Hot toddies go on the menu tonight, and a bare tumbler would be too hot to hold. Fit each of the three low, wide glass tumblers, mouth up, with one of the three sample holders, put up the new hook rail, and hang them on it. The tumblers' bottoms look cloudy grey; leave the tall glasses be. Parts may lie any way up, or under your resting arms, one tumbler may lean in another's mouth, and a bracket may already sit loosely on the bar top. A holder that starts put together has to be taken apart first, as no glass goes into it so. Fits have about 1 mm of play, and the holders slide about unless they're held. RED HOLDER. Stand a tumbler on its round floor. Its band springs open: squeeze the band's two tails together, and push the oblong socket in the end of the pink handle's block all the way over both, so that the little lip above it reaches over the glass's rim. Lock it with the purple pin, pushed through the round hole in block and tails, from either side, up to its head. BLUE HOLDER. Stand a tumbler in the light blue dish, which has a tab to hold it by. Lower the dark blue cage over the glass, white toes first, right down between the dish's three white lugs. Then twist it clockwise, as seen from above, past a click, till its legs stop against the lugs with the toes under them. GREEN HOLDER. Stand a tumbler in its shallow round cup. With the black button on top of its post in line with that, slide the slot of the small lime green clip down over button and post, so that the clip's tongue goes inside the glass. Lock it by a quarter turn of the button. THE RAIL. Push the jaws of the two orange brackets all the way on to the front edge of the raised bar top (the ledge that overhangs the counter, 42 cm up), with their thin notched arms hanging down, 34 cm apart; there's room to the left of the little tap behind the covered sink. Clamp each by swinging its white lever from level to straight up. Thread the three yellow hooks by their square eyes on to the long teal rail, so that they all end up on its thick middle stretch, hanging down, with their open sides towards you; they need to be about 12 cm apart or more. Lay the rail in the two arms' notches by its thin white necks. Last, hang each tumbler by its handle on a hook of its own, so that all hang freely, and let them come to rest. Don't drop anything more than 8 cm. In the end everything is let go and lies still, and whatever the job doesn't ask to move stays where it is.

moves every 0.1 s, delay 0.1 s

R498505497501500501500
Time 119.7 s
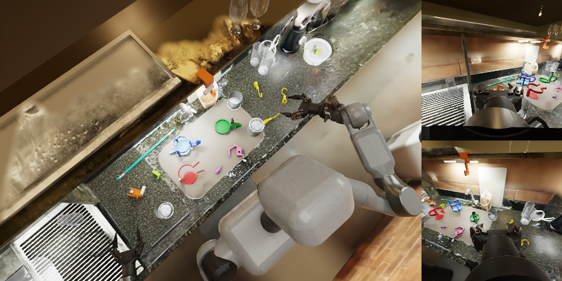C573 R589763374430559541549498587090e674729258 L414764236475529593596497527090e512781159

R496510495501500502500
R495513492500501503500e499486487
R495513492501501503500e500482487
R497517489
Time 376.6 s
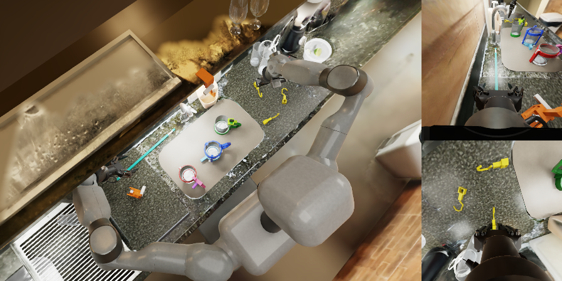C573 R571808425492597521405499469020e620675351 L402808315546577545570500428089e420711221

hold
R501504501500500499515 L500499500500499499460
R503508501500500499515 L500498500500499499460
R502512502500500500510 L499499499500499499460
R499514503 L499500499500499500475
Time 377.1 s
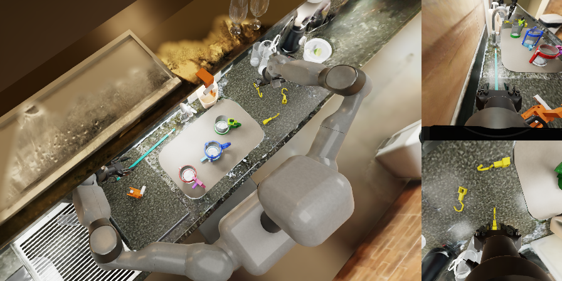C573 R572810426492597521405499469034e619676352 L402807315547576545570500429048e420711221

R499516503 L499500499500499500487
R499516502 L500500499500500500495
R499515503
R499511502
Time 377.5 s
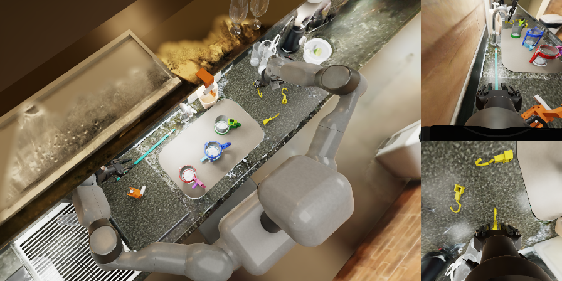C573 R572816427492597521405499469034e617679354 L402808315546576545570500429035e420711220

R499505501
hold
L502503501
L504506503
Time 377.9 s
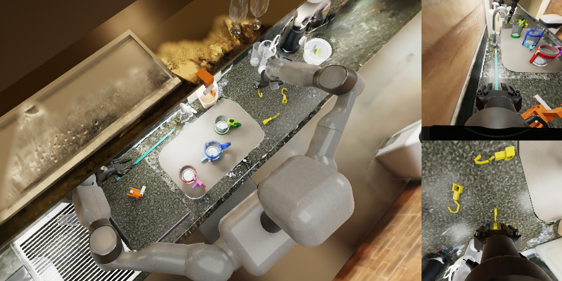C573 R572817427492597521405499469034e616680355 L402808315546576545570500429035e420712221

L505509505
L507510506
L505508505
Re495498501 L504507504
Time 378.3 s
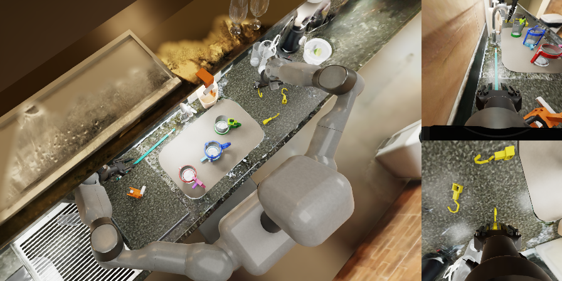C573 R572817427492597521405499469034e616680355 L404811317546576545570500429035e420713222

Re495498501 L504506505
R502501500 L504506505
L503505504
L502505503
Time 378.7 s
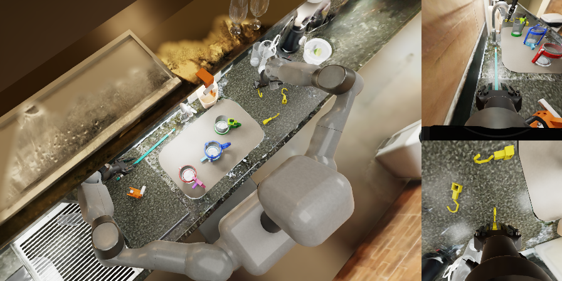C573 R571817427492597521405499469034e615679355 L406813318546576545570499429035e420714223

L502504504
L503505504
L503504504
L502504503
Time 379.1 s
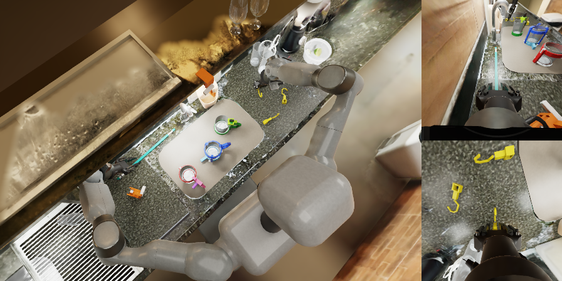C573 R572818427492597521405499469034e615679355 L406814319546576545570500429035e420714224

L503504504
L503505504
L502504504
L502504503
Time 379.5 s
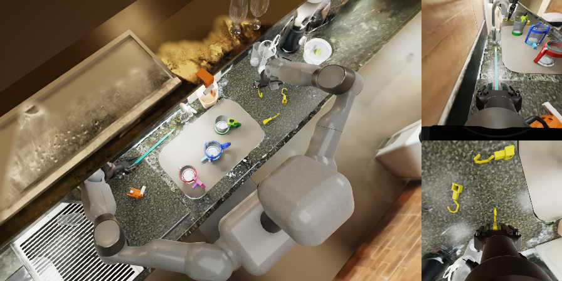C573 R571818427492597521405499469034e615679355 L408816320546576545570499429035e420715225

L502504504
L502503503
L501502503
L500500502
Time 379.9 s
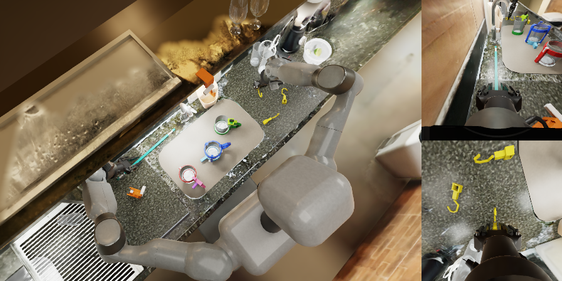C573 R571818427492597521405499469034e615679355 L408817320546576545570499429035e420716225

hold
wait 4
R500500500500500500466 L501500501500500500466
R500500500500500499466 L500500500500500500466
R500500500500500500478 L500500500500500500478
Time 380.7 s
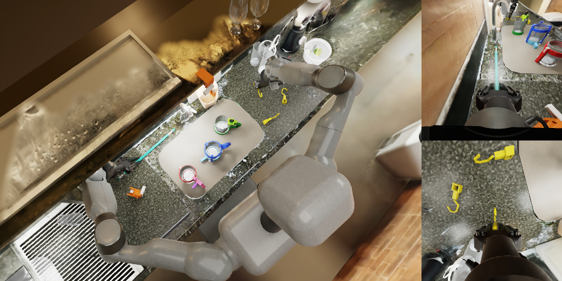C573 R571818427492597521405499469011e615679355 L408817321546576545570500429012e420716225

R500499500500500500489 L500500500500500500489
R501499500500500500489 L500500500500500500489
R500500500500500500489 L500500500500500500489
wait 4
R499494498 L503496498
R498488496 L506492497
R497485496 L506490495
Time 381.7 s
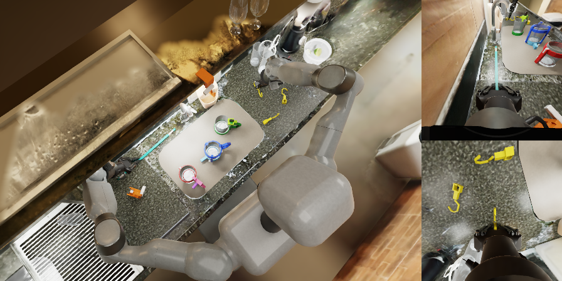C573 R571815427492597522405499469012e615678354 L409816321546576545570500429012e420715224

R497485496500499500490 L507491495
R497485496 L507491495
R497489497 L505493496
R495492494500498501490 L507498495
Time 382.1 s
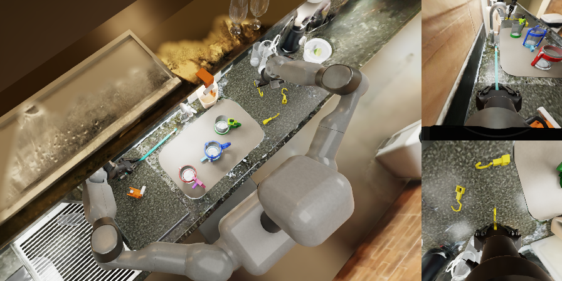C573 R570810426492597522405499468012e617675352 L412812319546576546570500429012e420712220

R494493489 L511501494
R493492487500498500490 L514502493
R492492488501498500490 L514501493
R491492489501498501490e509496494 L514502493
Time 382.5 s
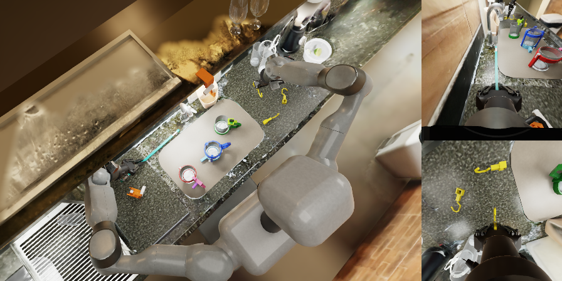C573 R568808421492597522406500466012e619673351 L416812317546576546570500429012e419711216

R492492488500497501490e510497494 L514502493
R491491488 L514501493e500503487
R491491489501498501490 L514501493e500504486
R491491489 L513497498
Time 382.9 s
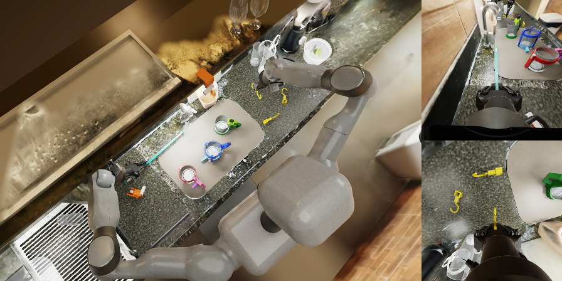C573 R565805417490597522407499463012e621671349 L421813315546576546570500429012e419710212

R493492488500498500490 L513493501
R492492488500497500490 L510489504500501500490
R493492488501497500490e509498495 L510489504
R493492488e510499495 L510489504
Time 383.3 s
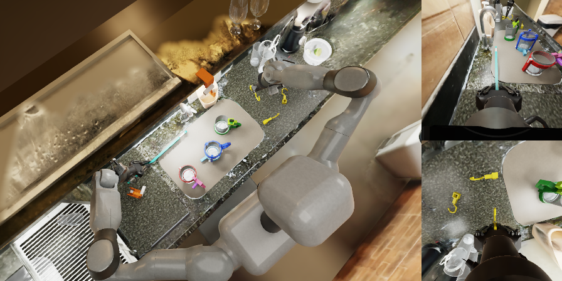C573 R563802413490597523408500460012e623669347 L426810316547576545570499428012e419709210

R490491488500498502490 L511490504500501500490
R489491488500497502490 L509489504
R491491489 L510490504499501501490
R496495492 L506493502
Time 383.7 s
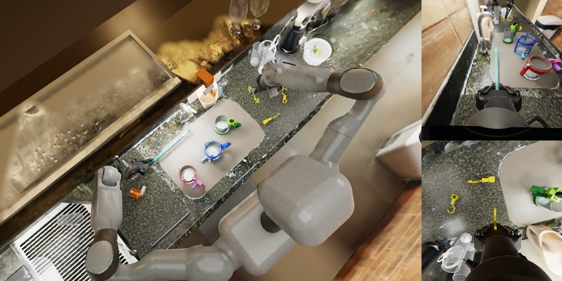C573 R560799408488597522409499458012e626668345 L430806317547577544569499428012e419708210

R496495493501498500490 L507493502e500502496
R494494491 L508492501e500502494
R492492488501498500490 L512490501
R492491488501498501490 L512491500
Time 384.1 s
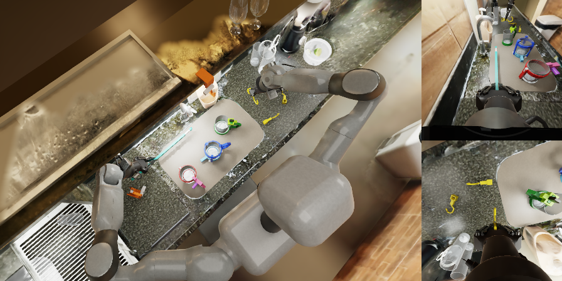C573 R558796405488596523410499456012e626667343 L434803318547577543569499427012e419707208

R492492488500497501490e507498495 L511490501
R493492489 L511489501
R492492489500498501490 L511489501
R491491488501497501490 L511489501
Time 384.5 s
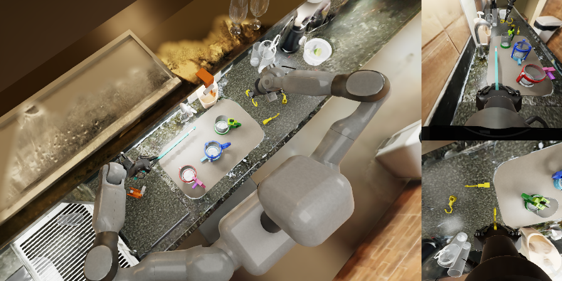C573 R555794400486596523412499453012e628665342 L438799319547577543569499427012e420706207

R494494492 L507493500
R495494493 L507493501
R494493491501499500490 L509492500
R492491489501498500490 L511490500
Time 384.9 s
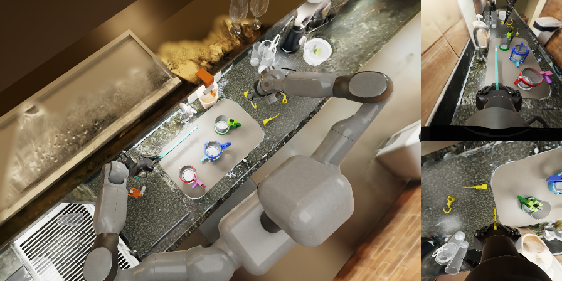C573 R553791397486596524413499451012e628664340 L442796319547577543569499427012e420705206

R492491488500497500490 L511490500
R491491489e504498496 L511490501
R491491488501498501490e505499496 L512490501
R490492487501497501490 L512490500e500503494
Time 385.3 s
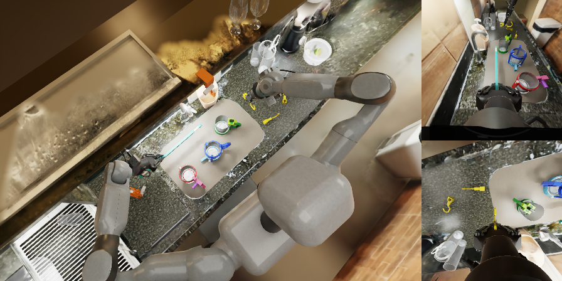C573 R551788393485596524414499449012e629662339 L446792319547577543569499427012e420704205

R492492488 L511490500e500503494
R494494493 L508494499
R494493493501498501490 L508494499
R493492490 L509491500
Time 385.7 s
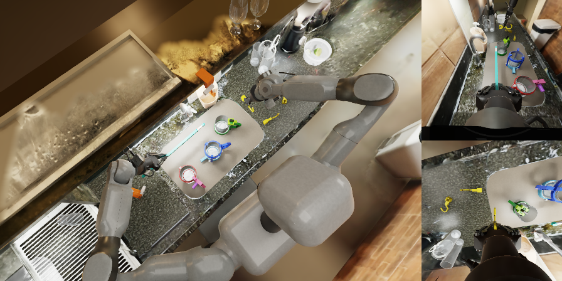C573 R548786389484596524415499447012e629661337 L450789319547577543569499427012e420704203

R492491489500497501490 L511489501
R492491489500497501490 L511490500
R492491489501498501490 L511490500
R491492488501498500490 L511490500
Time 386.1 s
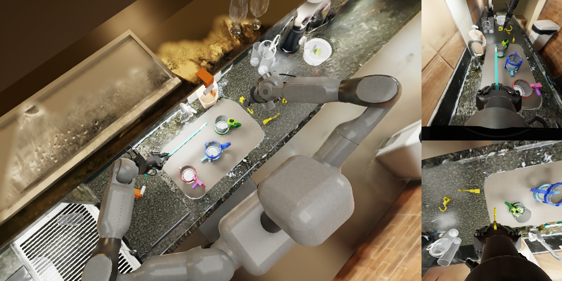C573 R546783385482596524417499444012e630660336 L454785320547577543569499427012e420703203

R491491488501497500490 L511490500
R492491489501497500490 L511490500
R495494492 L507493500
R494494492 L507493500
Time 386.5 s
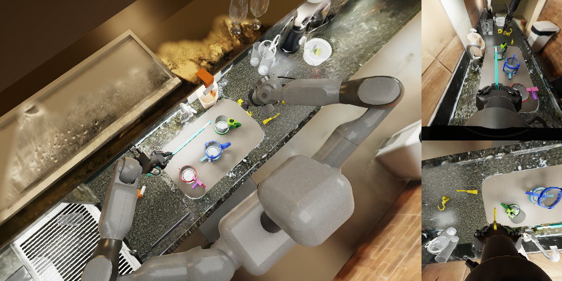C573 R543781381482595524419499442012e629658334 L459782320547577543568499427012e420702202

R493493490501498501490 L509492500
R492491489501497501490 L511490500
R492491489 L511490500
R492491489501498500490e494490493 L511490500
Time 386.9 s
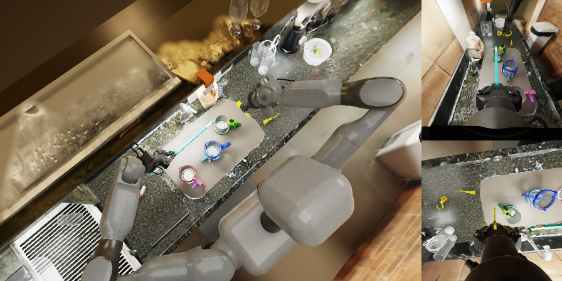C573 R541778377481595524420499440012e629656332 L463778320547577543569499427012e420701202

R492491488501497500490 L512490500
R492491488501497501490 L512490500
R492492488 L511490500
R494495492500498500490e495492494 L507494501
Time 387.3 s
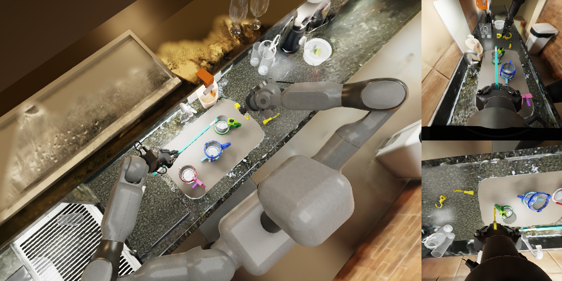C573 R538775372480595524421499438012e628653330 L467775320547577544569499428012e421700202

R495495493e493491494 L507495501
R495494493501498500490 L508494500e501489502
R494493492 L509492500e502487502
R495494492 L507494499
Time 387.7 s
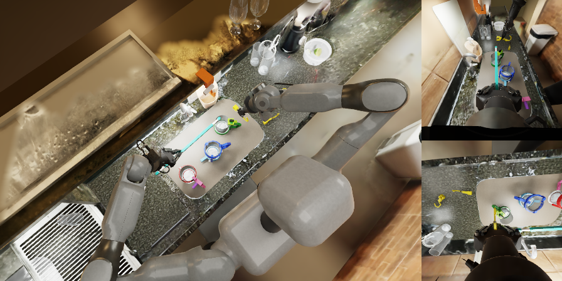C573 R536773370479595524423499436012e626651329 L470772321547577544569499427012e421698203

R495494493500498500490 L506496499
R495495494 L506496500
R495496494e494491493 L506495500
R496496494501499501490e494490492 L505495500e502487502
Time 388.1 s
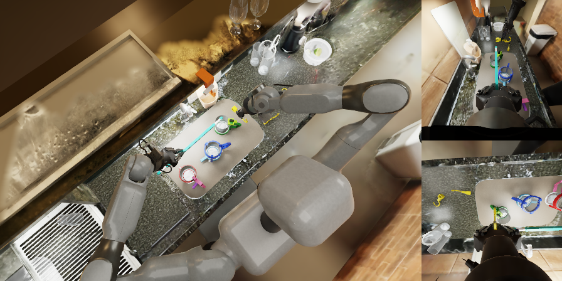C573 R535771367479595524424499435012e626649327 L472770320547577544569499427012e421695203

R498496495 L505496500e503485503
R499497496 L503497500
R498497496 L504498499
R497497496500499500490 L504497499
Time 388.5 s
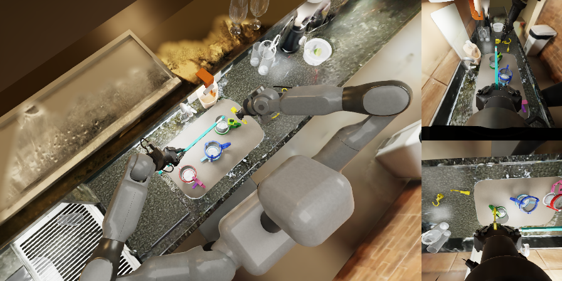C573 R534770366478595524424499435012e624647325 L474769321547577544569499427012e422692204

R497497496 L504497499
R497497495500498500490 L503497500e503487503
R497497495 L504497500e504485503
R497497495e495493493 L503497500
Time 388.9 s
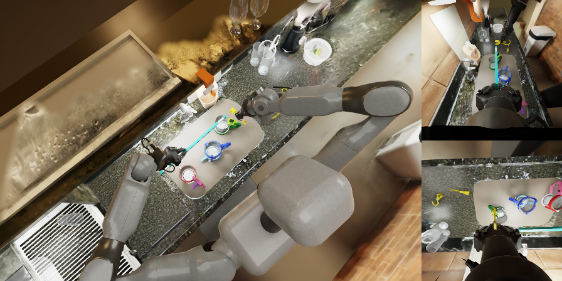C573 R533769365478594524425500434012e624646325 L476767321547577544569499428012e422689204

R497497495e494492492 L504497500
R498497496 L504497500
R498498497501499500490 L503498499
R498498498 Le503490501
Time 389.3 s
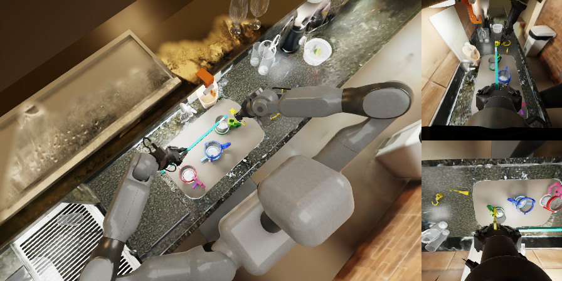C573 R532769363478594524426500433012e622644323 L477766321547577544569499427012e423687205

R499499498 Le503490502
hold
hold
hold
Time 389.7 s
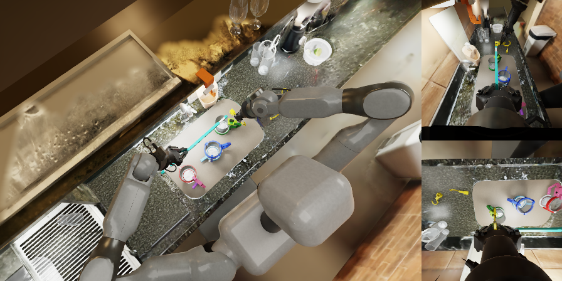C573 R532768363478594525426500433012e622644323 L477766320547577543569499427012e424685205

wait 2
R499501501
R498502501499500501490
R498503501
R498503502498500501490
R499502501
Re495496498
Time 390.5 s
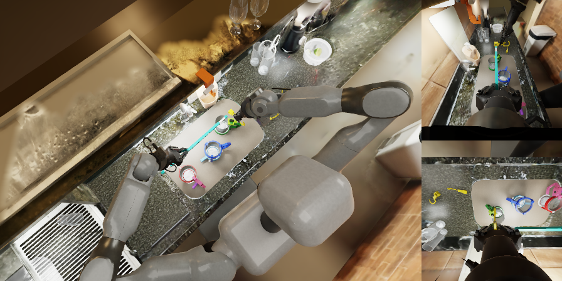C573 R531769363476594523427498432012e622645324 L477766321547577543569499427012e424685205

R500501500e493495497
R500501501
R499500499
R498500498
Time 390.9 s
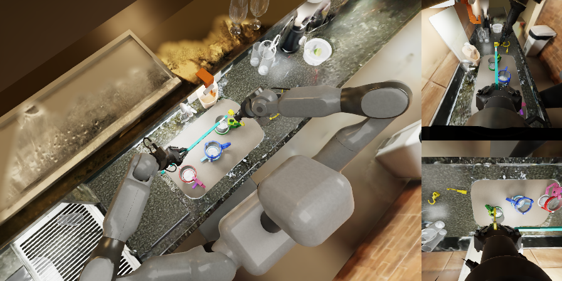C573 R531769363476594523426498432012e621644323 L477766321547577544569499427012e424685205

R498500498
hold
hold
hold
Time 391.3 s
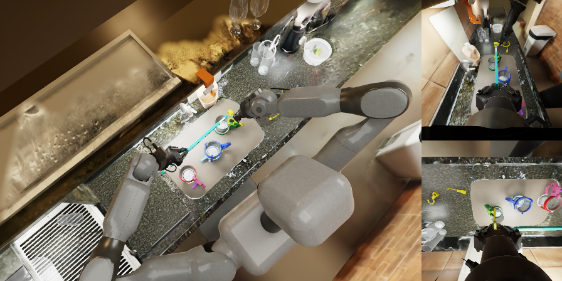C573 R530769362476594523426498432012e620644323 L477766321547577544569499427012e424685205

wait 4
R500502500
R499503500501500500490
R500503499
R500501499
hold
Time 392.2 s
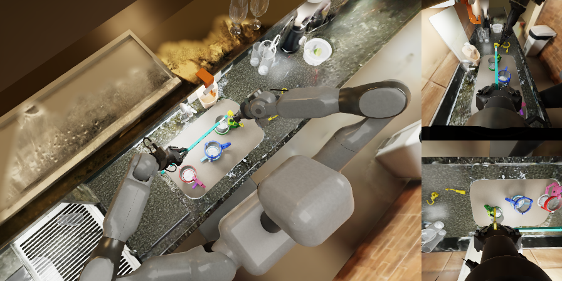C573 R530770362476594523426498432012e620643323 L477766321547577544569499427012e424685205

R499500500
hold
R499500499
hold
hold
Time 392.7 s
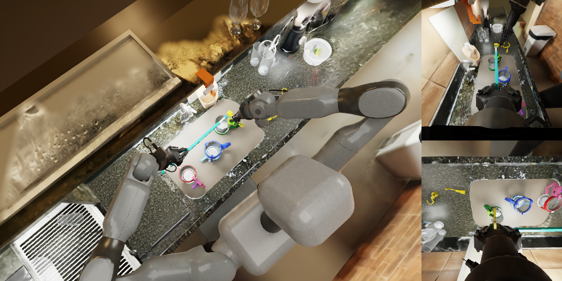C573 R529770361476594523426498432012e619643323 L477766321547577544569499427012e424685205

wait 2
R500498501
R500497501
R500498501
R499498501
R499498501
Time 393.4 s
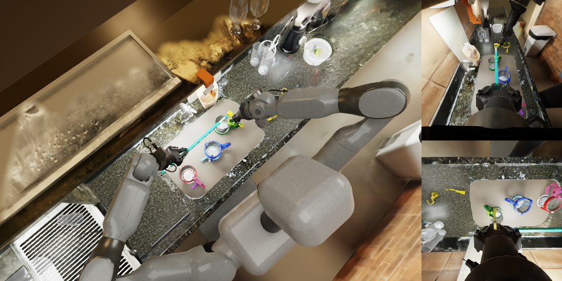C573 R529770361476594523427498432012e619643323 L477766321547577544569499427012e424685205

R499499501
R498499500
R498499500
hold
Re496497498
Re496497498
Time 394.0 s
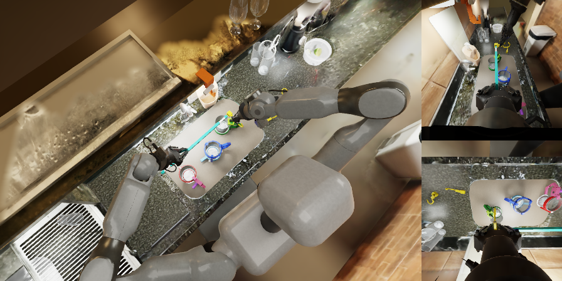C573 R529769361476594524427498432012e619643323 L477766321547577544569499427012e424685205

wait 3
R500500500
R499500499
R495500495
R491500491
